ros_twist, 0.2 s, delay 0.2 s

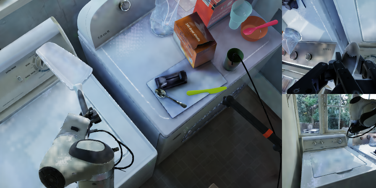R 562 -83 279, 44 -54 -72, 44 83 -35, 25. Camera 216 -5 1295, 25 -24 -94, -68 -73 0

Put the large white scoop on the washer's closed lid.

twist: {linear: {x: -0.020, y: 0.132, z: -0.059}, angular: {x: -0.10, y: 0.06, z: 0.13}}
gripper: {position: 0.000}
